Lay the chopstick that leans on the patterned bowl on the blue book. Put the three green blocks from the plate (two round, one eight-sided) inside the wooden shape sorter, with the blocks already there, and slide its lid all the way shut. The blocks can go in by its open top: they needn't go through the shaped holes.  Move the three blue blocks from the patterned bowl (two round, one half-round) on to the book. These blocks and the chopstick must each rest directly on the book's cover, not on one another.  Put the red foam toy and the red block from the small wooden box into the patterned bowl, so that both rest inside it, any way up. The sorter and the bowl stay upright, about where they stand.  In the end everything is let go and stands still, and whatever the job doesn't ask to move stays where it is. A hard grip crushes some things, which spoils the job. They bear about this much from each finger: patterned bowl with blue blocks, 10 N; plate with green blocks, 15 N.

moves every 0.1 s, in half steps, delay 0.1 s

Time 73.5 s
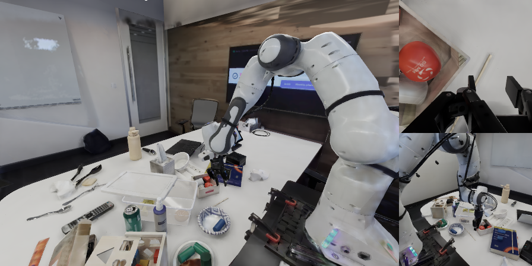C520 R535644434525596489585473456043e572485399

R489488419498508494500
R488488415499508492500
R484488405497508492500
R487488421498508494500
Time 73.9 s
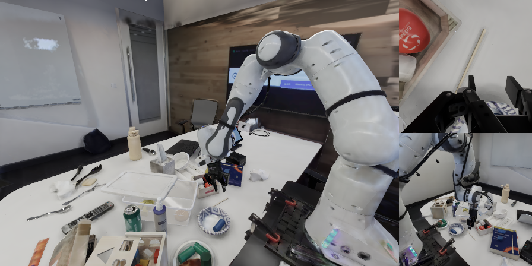C520 R532644422529595488583469454043e568484396

R485488419498508494500
R488488417498508494500
R484488409497510492500
R489488423496508494500
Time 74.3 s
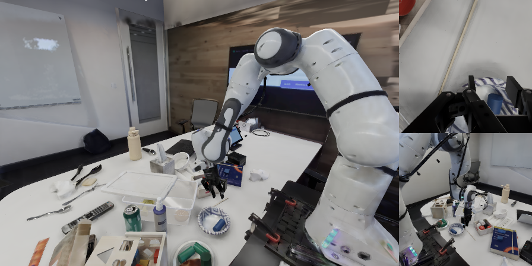C520 R528644411532593485580465452043e564484392

R489490429498506494500
R492490437498506496500
R494492441498508496500
R494492445498506496500
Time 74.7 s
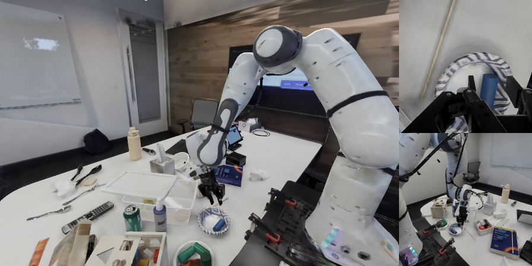C520 R525644400535592483578461451043e561483390

R495492454498506496500
R498494466
R498494472
R495496478
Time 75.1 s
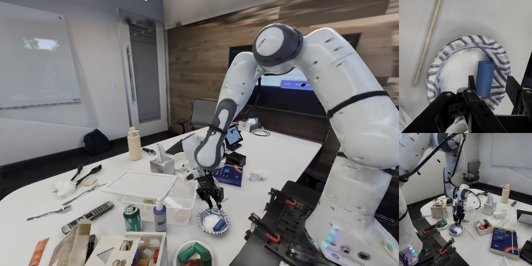C520 R523644395537591482576459450043e559483388

R493496480500504502500
R491498477
R491498477
R491498479500506502500
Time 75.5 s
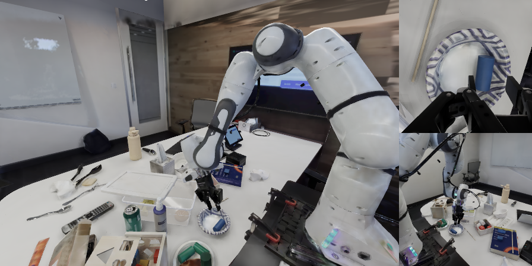C520 R522643393537591482576459449043e559483387

R495498484
R497500490
R499500492
R500500494
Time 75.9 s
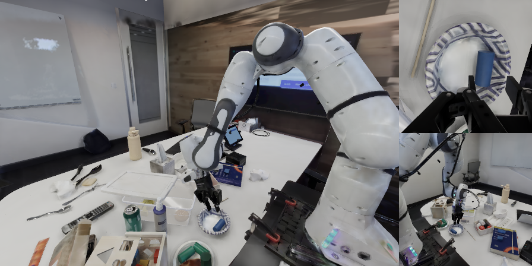C520 R521643391537591482575459448043e558483387

R500500494
R500500494
R500500494
R500500494
R500500496
hold
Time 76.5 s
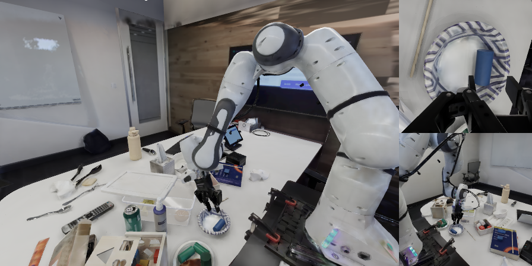C520 R521643390537591481575459448043e558483387

hold
hold
hold
hold
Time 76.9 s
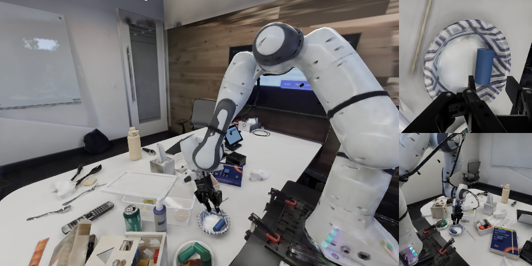C520 R521644390536591481575460447043e558483387

hold
hold
hold
hold
hold
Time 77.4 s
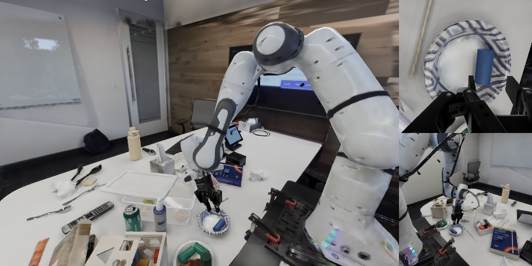C520 R521643390535592481575460447043e559483387

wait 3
R500518500498506502493
R498536498496514504493
R507558492494518504500
R513572487492520501500
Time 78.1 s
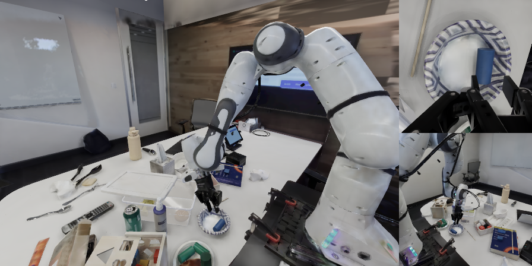C520 R521644390534592480574461445036e559484388

R517578483490518499500
R515574483492514499500
R511564487496510498500
R507554492498506498500
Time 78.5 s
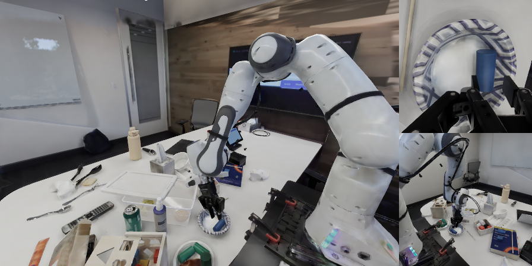C520 R525652387531591473570459441036e559488392

R502544496
R502538500
R504536502
R506536502500502496500
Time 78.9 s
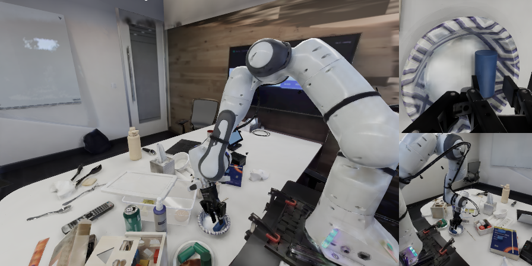C520 R526655385531591472569458441036e558491393

R508536501
R508536501
R504532502
R502528504
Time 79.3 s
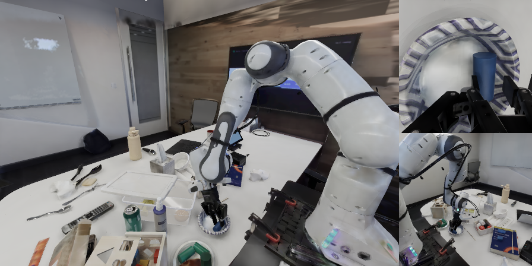C520 R527657385531590471568457441036e557493394

R500524506
R499524508
R499524508
R499524508
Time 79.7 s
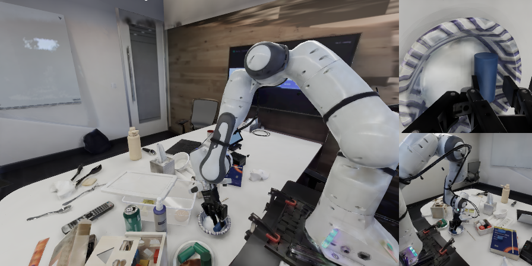C520 R528658384531590471568457440036e557493394

R498522506
R496516504
R496510502
R498504502
